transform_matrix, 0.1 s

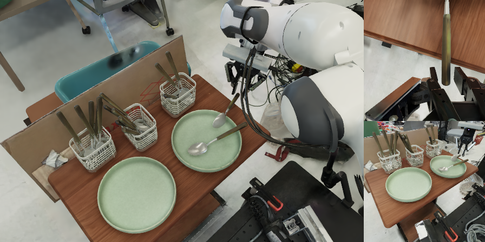R 607 -299 24, -16 32 -93, 93 36 -3, 30. Camera 236 252 822, 42 -35 -84, -64 -77 0
matrix: -0.323 0.933 -0.158 0.607 0.877 0.358 0.320 -0.299 0.355 -0.035 -0.934 0.024; gripper: 0.030

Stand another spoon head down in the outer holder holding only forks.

matrix: -0.343 0.931 -0.127 0.615 0.875 0.366 0.318 -0.302 0.342 -0.001 -0.940 0.011
